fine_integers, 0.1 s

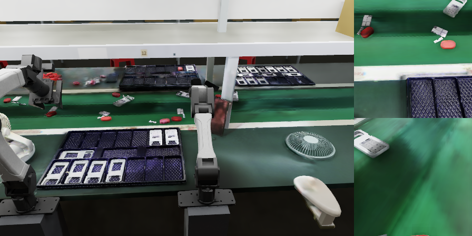R 618 -456 29, 40 -78 -48, -90 -44 -2, 74. L 338 302 217, 74 -3 -67, -3 -100 1, 73. Camera -635 -169 677, 88 -5 -48, -6 -100 0
61764,-45588,2885,19730,-12465,11847,7374,33756,30228,21683,28550,-354,12634,7304

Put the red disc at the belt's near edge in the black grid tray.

61392,-45650,1760,20062,-12250,11539,7372,33755,30227,21681,28550,-354,12633,7305
